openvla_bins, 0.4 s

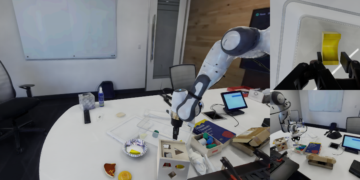R 265 324 994, 1 94 33, -35 31 -88, 39. Camera 681, 3 -94 -35

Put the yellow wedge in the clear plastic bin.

130 100 111 128 128 128 114
